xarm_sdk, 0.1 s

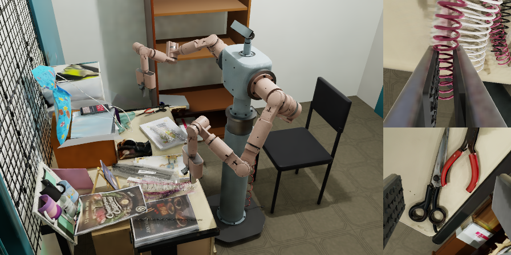R 447 -500 142, -1 0 -100, 50 -86 0, 59. L 423 320 82, -4 -7 -100, 11 -99 7, 8. Camera 875 1533 1292, -28 -77 -56, -94 34 0
right.set_servo_cartesian([447.2, -500.4, 141.7, -179.8, 0.3, 30.3])
right.set_gripper_position(611)
left.set_servo_cartesian([422.5, 320.3, 82.4, 176.0, 2.6, 6.2])
left.set_gripper_position(82)

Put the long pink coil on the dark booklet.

right.set_servo_cartesian([447.1, -500.4, 141.6, -179.8, 0.3, 30.3])
right.set_gripper_position(619)
left.set_servo_cartesian([431.8, 389.7, 82.6, 176.6, 2.8, 3.2])
left.set_gripper_position(0)
